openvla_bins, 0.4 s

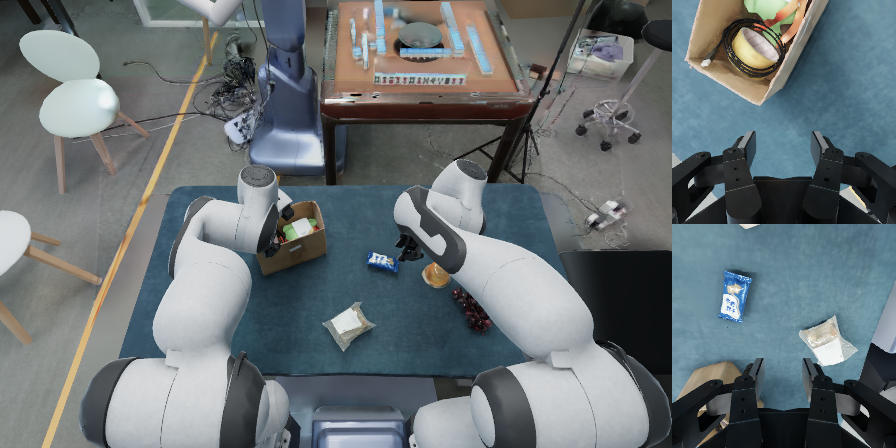R 177 69 1043, -30 55 78, 0 81 -58, 35. L -212 61 1073, -16 49 86, 74 63 -22, 50. Camera 1182, -2 -56 -83

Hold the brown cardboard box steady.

66 91 172 125 88 145 105 126 98 177 139 57 50 150
